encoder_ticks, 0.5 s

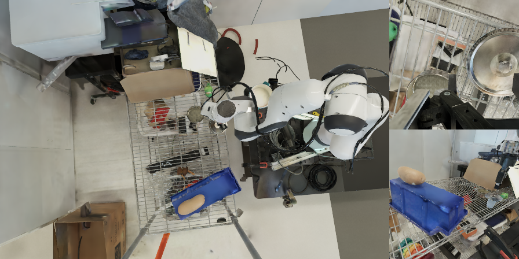R joints -30 20 18 -134 -17 155 -22, 515 -108 127, 4 -3 -100, -39 92 -5, 62. Camera 633 78 1524, 0 -9 -100, -100 4 0
1701,2272,2248,525,1851,3811,1800,62

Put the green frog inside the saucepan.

1592,2318,2275,561,1819,3822,1455,66
